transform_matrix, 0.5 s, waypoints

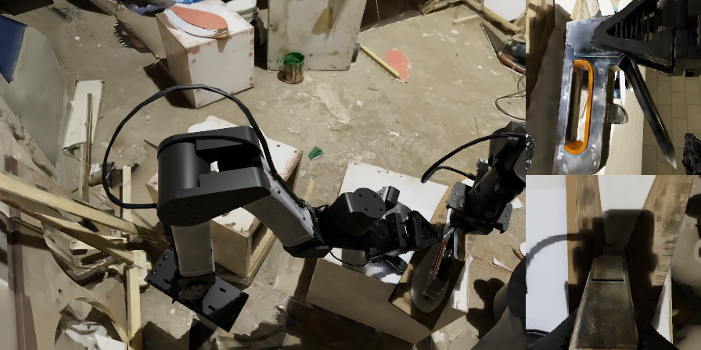R 351 -195 79, 1 0 -100, -5 -100 0, 25. L 258 -126 107, 49 -81 -31, 1 -36 93, 93. Camera -124 4 704, 51 28 -81, 48 -87 0
right matrix: 0.999 -0.050 0.011 0.351 -0.051 -0.999 0.001 -0.195 0.011 -0.002 -1.000 0.079; gripper: 0.025
left matrix: 0.872 0.007 0.489 0.258 0.459 -0.356 -0.814 -0.126 0.168 0.934 -0.314 0.107; gripper: 0.093

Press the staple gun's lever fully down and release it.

right matrix: 0.998 -0.050 0.039 0.357 -0.050 -0.999 0.002 -0.198 0.039 -0.004 -0.999 0.073; gripper: 0.000
left matrix: 0.862 0.002 0.507 0.266 0.478 -0.340 -0.810 -0.134 0.171 0.940 -0.294 0.110; gripper: 0.094
